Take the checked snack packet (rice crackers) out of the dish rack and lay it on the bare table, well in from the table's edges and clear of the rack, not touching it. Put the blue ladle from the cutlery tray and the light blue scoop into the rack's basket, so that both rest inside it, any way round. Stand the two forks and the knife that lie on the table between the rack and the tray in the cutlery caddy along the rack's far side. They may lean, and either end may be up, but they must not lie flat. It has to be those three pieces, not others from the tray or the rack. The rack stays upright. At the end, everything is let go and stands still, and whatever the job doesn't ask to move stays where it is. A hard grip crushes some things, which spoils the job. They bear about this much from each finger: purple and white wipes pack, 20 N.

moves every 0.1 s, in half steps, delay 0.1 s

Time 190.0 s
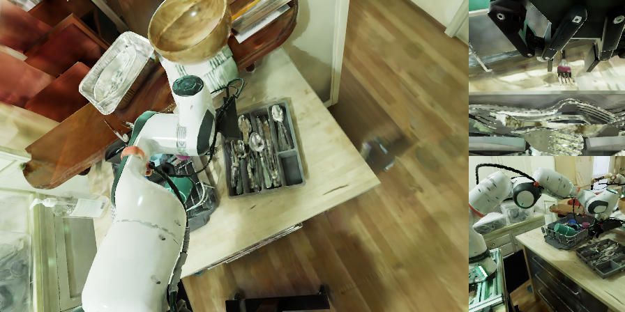C563 R410676319472596496511499401046e428578207

R498496500
hold
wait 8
R494520496
R488538495
R482554495
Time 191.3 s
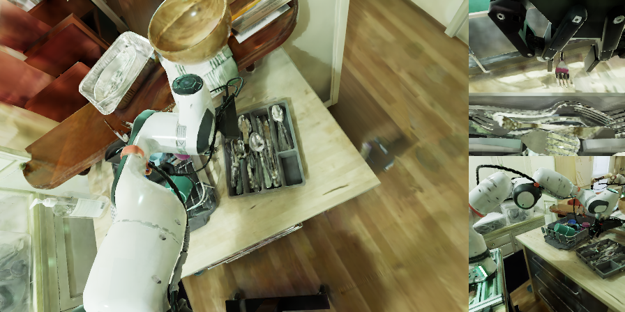C563 R409676320472596496512499401046e428579207

R482562499
R488550505
R492544508506500498500
R497536510506500498500
R501526512506500496500
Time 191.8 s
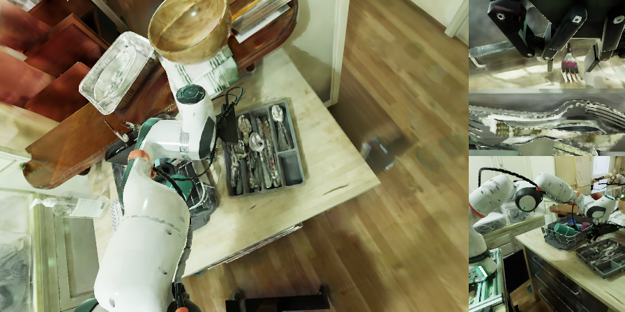C563 R406684318471596494512497401046e427582208

R501522512506502496500
R501520514506502496500
R501518514506502498500
R501520512506502498500
R503520514506502498500
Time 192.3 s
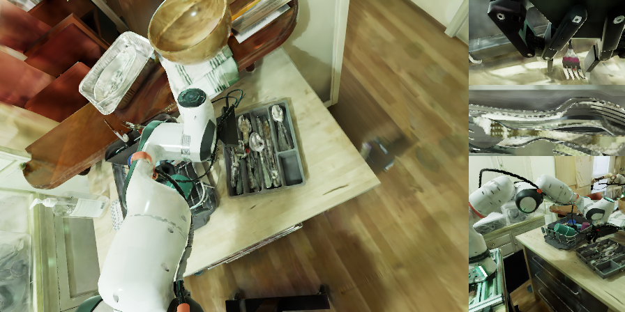C563 R405687317471596494513497401046e426584208

R501522512506502498500
R501518512506500498500
R501512514506500498500
R503508514506500498460
R503506514506500496460
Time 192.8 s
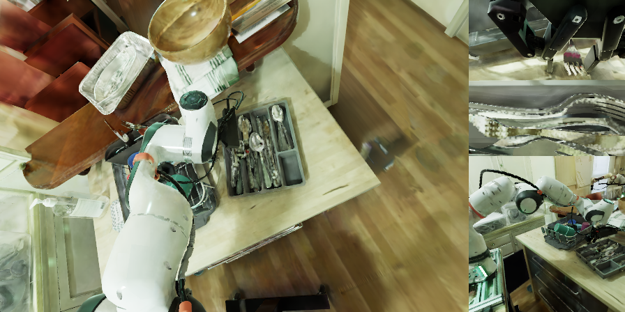C563 R405689317471596494512497401045e426585208

R503506516506500496460
R503506514506500496465
R505508510504500498473
R504508508502500498473
R504508506502500498473
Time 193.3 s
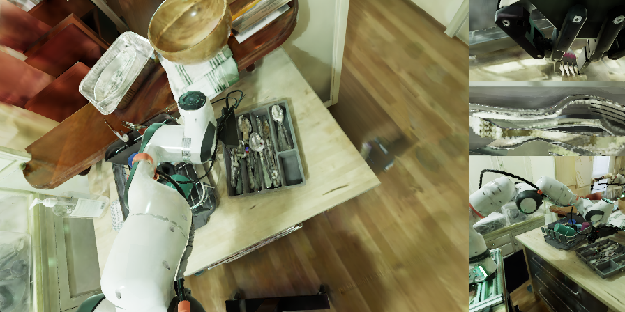C563 R404689318472596495512499401027e426585209

R504508504
R504508504
R504506502
R504506502
R504498500500500496490
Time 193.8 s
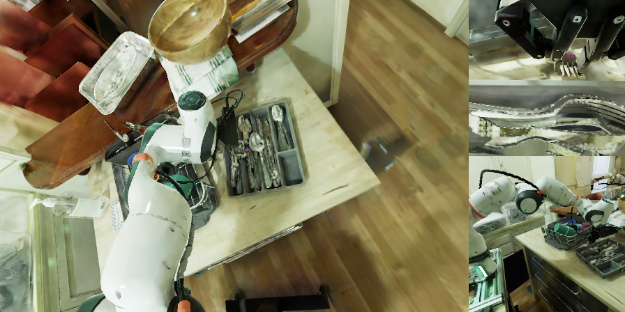C563 R405689319472596496512500401027e426585209

R504490500500500494490
R502490498500502494490
R502492498
R502492496
R502490494
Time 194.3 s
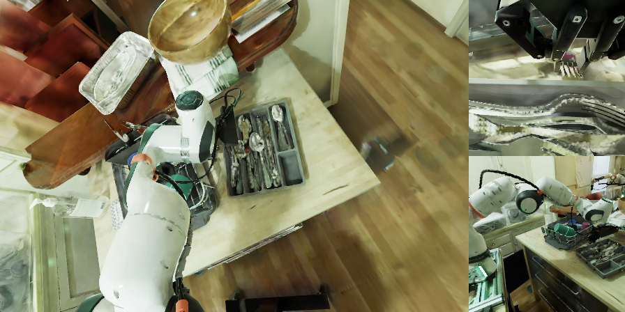C563 R405689320474597497514500401027e425585209

R502490494
R502490494
R502492494
R500492494
R500492494
R500492494
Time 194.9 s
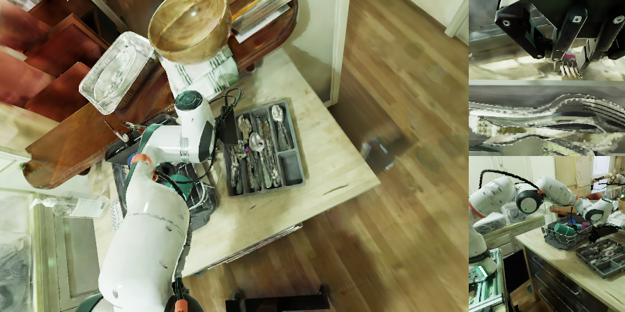C563 R405689320475597497512500401027e425585209

R500492494
R498492494
R498492494
R496492496
R498494498
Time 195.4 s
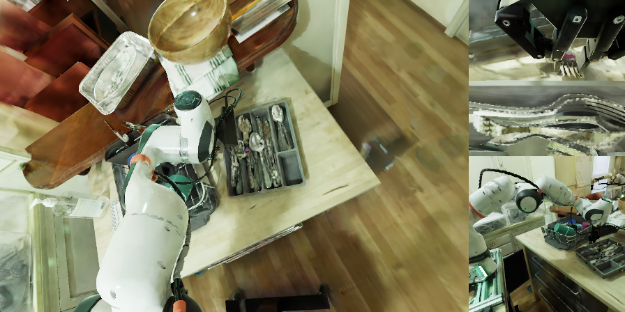C563 R405689319476597496512499401027e425584209

R498496500
hold
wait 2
R500500508
R503500516500504502490
R507498526502508500490
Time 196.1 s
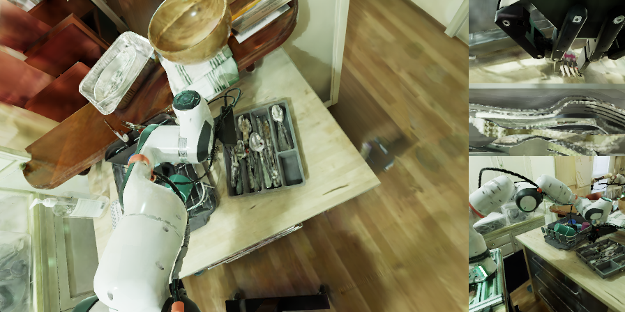C563 R405688319476597496512499401027e425584208

R510496536502510498490
R512496543502518496490
R513500547502524494490
R508504538500530496490
R503508526500534498490
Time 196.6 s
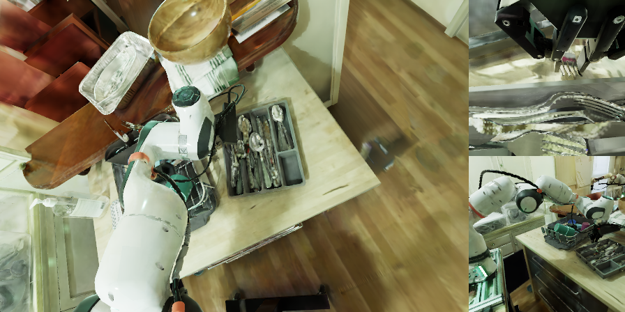C563 R408686323477597500501500400027e424585209

R499510510498536500490
R498510500500538500490
R497508484498538500490
R496500468496538500490
R500488460494540498490
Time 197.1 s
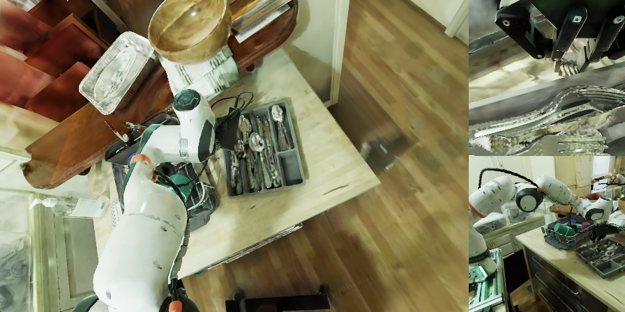C563 R409688324479598503479499402027e424583208

R506480456492540496490
R512474455492538492490
R516470457489538491490
R518466461489536489490
R516462465487534487490
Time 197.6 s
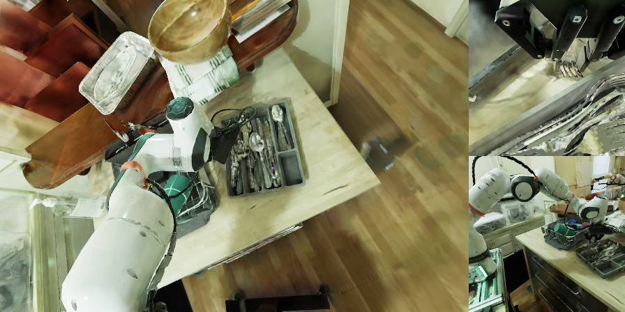C563 R410685316483599501457494410026e422573206

R512460471485530485490
R511456475483528483490
R509450479479528481490
R509446483477526479490
R512436495475526475490
